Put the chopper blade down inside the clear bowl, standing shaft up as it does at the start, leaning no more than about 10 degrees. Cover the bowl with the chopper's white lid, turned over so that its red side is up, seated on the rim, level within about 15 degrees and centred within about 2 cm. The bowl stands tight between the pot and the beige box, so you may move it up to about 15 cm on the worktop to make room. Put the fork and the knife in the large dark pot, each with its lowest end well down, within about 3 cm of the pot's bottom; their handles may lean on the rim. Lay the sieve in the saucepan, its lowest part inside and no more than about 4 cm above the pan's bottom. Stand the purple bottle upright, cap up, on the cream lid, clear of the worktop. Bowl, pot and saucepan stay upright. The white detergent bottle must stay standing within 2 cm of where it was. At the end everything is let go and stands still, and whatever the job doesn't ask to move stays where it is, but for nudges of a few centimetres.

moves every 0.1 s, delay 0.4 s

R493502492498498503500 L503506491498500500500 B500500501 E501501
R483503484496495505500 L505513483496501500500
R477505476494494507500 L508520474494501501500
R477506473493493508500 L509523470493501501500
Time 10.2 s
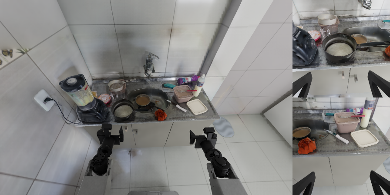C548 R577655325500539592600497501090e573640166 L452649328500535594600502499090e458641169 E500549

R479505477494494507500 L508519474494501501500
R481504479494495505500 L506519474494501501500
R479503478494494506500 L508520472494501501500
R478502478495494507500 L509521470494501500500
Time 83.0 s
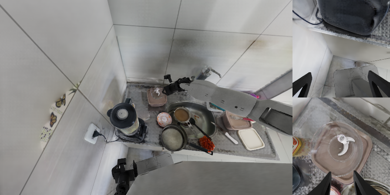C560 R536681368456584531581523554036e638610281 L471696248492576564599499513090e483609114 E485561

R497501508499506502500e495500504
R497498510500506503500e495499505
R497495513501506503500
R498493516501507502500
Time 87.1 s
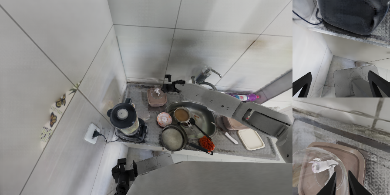C560 R535693380458581542590531530017e628618281 L471696248492576564599499513090e483609114 E485560

R500499500500500500495
hold
hold
R500499500500500500505
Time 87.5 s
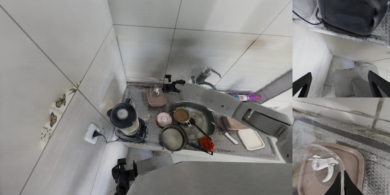C560 R535693380458581542590531530005e628618281 L471696248492576564599499513090e483609114 E485560

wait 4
R498487496
R496475492
R488479478
R487489472
R490496477
R489501472
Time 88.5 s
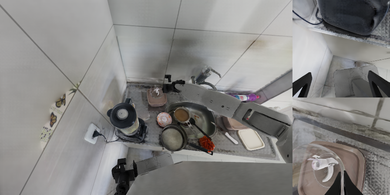C560 R534692379459581542591530530005e629618281 L471696248492576564599499513090e483609114 E485560

R487500469
R487498474e501507486
R486497474e500508486
R486498471
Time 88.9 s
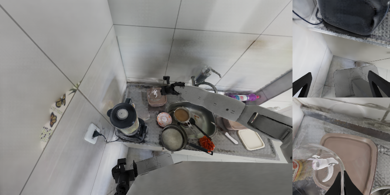C560 R530687370459581542590530530005e632618277 L471696248492576564599499513090e483609114 E485560

R487498475
R484496474
R485497470
R488497476
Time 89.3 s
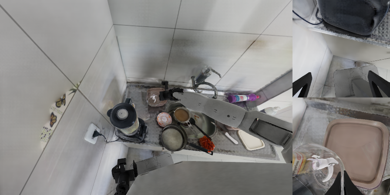C560 R526688360460581542591530529005e632621272 L471696248492576564599499513090e483609114 E485560

R486503476
R487509475
R491520484
R495529492e489512488
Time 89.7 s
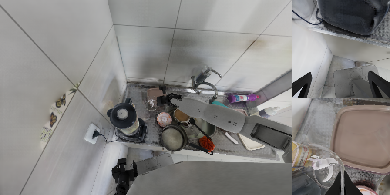C560 R520688347459581542590531530005e632623268 L471696248492576564599499513090e483609114 E485560

R500532500e488511489
R501528500
R499521500
R497508501
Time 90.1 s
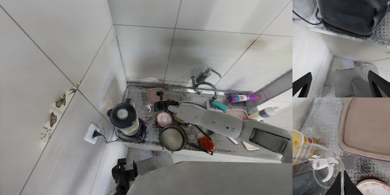C560 R516695341458581542590531531005e630626265 L471696248492576564599499513090e483609114 E485560

R498505503
R498506502
R499508502
R499507502
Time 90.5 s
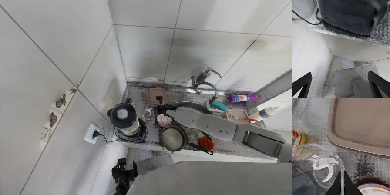C560 R518706340459582541591530530005e627629262 L471696248492576564599499513090e483609114 E485560

R498503502
R498501502
R498502502
R498504502
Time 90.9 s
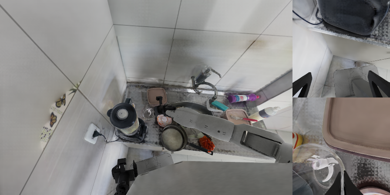C560 R518709341459581541591530529005e626630262 L471696248492576564599499513090e483609114 E485560

R499504502
R498500502
R499498502
R499497502
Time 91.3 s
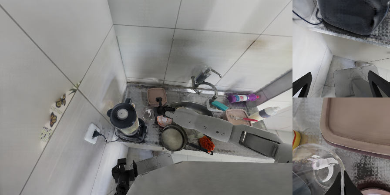C560 R517712340459582541590531530005e625631262 L471696248492576564599499513090e483609114 E485560

R499497502
R499497502
R499497502
R499498502
R499498501
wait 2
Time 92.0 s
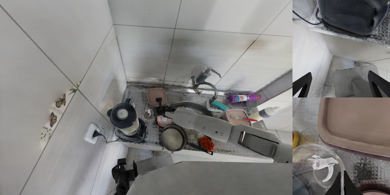C560 R517713340459581541590531530005e625631262 L471696248492576564599499513090e483609114 E485560

hold
R500500500
R500501500
R500501500500500500529
R500500500500500500529
R501500500500500500519
hold
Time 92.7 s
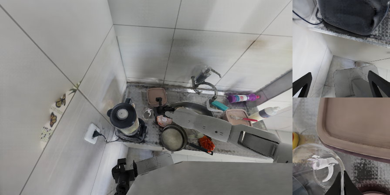C560 R517713341459581542590531529005e625631262 L471696248492576564599499513090e483609114 E485560

hold
hold
hold
R502485498
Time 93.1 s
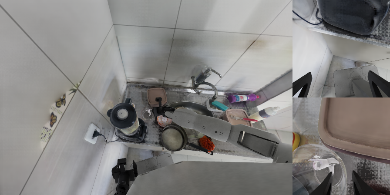C560 R517713341458581542590531530033e625631262 L471696248492576564599499513090e483609114 E485560

R504471496
R512465494500502505500
R524470495500504509500
R537483490500506511500
R541492486499507513500e538482470
R530499486498505509500e526488475
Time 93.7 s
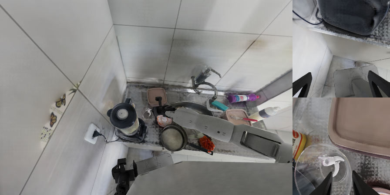C560 R516705340457580542590533530033e628630261 L471696248492576564599499513090e483609114 E485560

R529500484497505511500
R529493486497505516500
R526494491498504510500
R533503489496502508540
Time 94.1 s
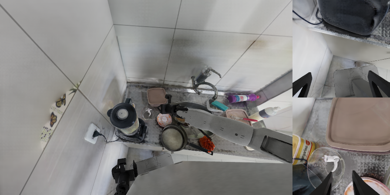C560 R529697340448571547585546523033e641623255 L471696248492576564599499513090e483609114 E485560

R530499488494501515540
R531502484491498517540
R536511484490496514521
R531512486489494514510e509490493
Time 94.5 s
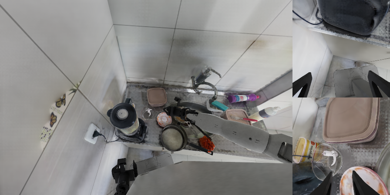C560 R538695336439562548577562517040e650617247 L471696248492576564599499513090e483609114 E485560

R526510487489494513500e504495495
R522511486489493513500
R520511485489492514500
R519514488489492513500
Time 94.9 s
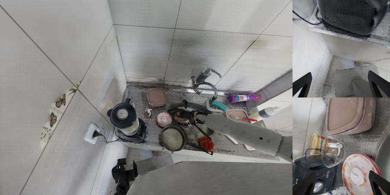C560 R550696330421549536556582512087e656611244 L471696248492576564599499513090e483609114 E485560

R518515492490493513500
R508518497493495510500
R501521500495497506500
R495520499497498504500
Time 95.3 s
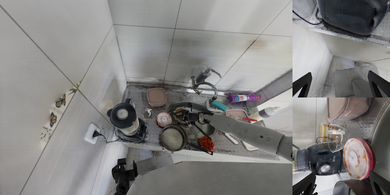C560 R557700324410537522539592504088e656611244 L471696248492576564599499513090e483609114 E485560

R495509500498499503500
R495507502
R495507502
R496508502
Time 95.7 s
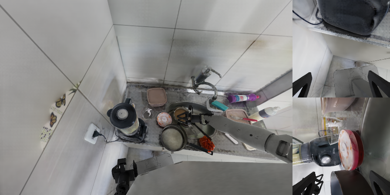C560 R561709321404527512527596497088e650617247 L471696248492576564599499513090e483609114 E485560

R495506502
R495506500
R495505500
R496505501
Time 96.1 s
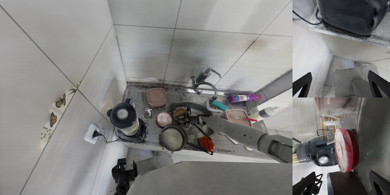C560 R560712322404527511526596497088e647620247 L471696248492576564599499513090e483609114 E485560

R497505501
R498502501
hold
R499498500
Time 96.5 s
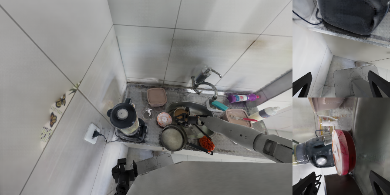C560 R558715322404526511526596497088e644622248 L471696248492576564599499513090e483609114 E485560

R499498500
hold
hold
hold
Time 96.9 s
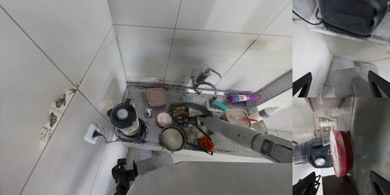C560 R558716322404526511526596497088e642624248 L471696248492576564599499513090e483609114 E485560

R491501501
R483503501
R485501501
R485502500
R487503500
R487502502
R492501502
R493501500
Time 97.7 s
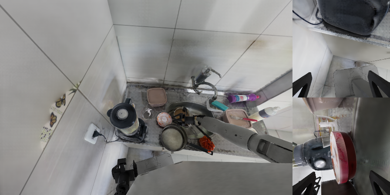C560 R552717322404525511525597496088e640626249 L471696248492576564599499513090e483609114 E485560

R494502500
R493502500
R491501501
R491501500
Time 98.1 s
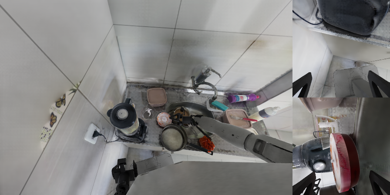C560 R549717323404525511525597496088e638627249 L471696248492576564599499513090e483609114 E485560

R493501500
R496501500501500500492
R499500500501500499492
R500500500500500499485
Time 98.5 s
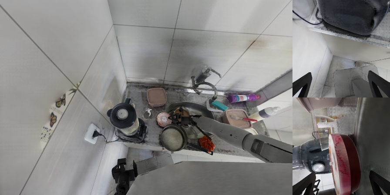C560 R546718323404525511525597496088e636628249 L471696248492576564599499513090e483609114 E485560

R501499500500500500485
R500499500500500500485
R500499500500500500485
R500499500500500500485
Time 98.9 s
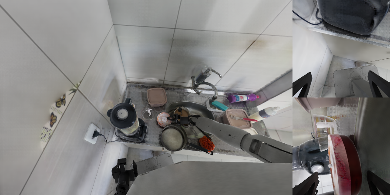C560 R545719323404526511525597497077e635629249 L471696248492576564599499513090e483609114 E485560

R501499500500500500485
R500499500500500500485
R500498500500500500485
R500498500500500500485
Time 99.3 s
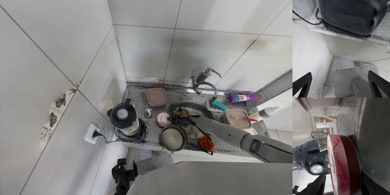C560 R545719323404526511526597497051e635629249 L471696248492576564599499513090e483609114 E485560

R500499500500500500492
R500499499500500500492
R500499500500500500492
hold
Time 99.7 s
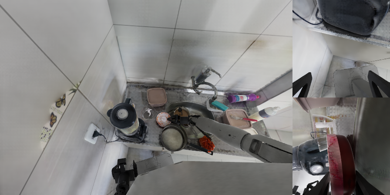C560 R545719323404526511526597497040e635629249 L471696248492576564599499513090e483609114 E485560

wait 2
R502482503500504500490
R504466507500509500490
R506453507501511501490
R510453506503510500490
R504460502511505497490
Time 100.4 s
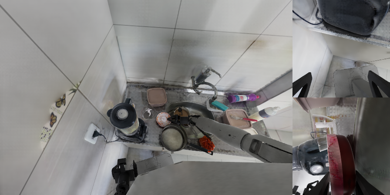C560 R545719323404527512527596497040e637628249 L471696248492576564599499513090e483609114 E485560

R499467501518501495490e517486488
R495477501524496492490e509492493
R491482501526494492490
R490486500527493491490
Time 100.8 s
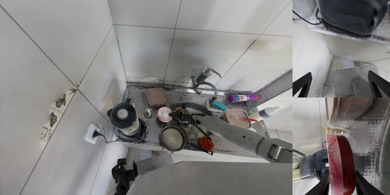C560 R547703327407527526528596498040e646622243 L471696248492576564599499513090e483609114 E485560

R491484503528493491490
R492483505528493491490
R492482507528493491490
R492482506528493491490
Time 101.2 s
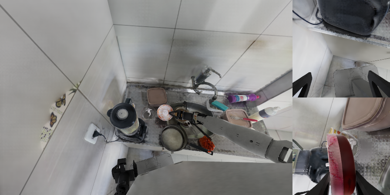C560 R545695328409529531538587531040e650618241 L471696248492576564599499513090e483609114 E485560

R491483505528493491490
R491484505528493492490e500498501
R490484505529493492490e499500500
R489486504529493492490
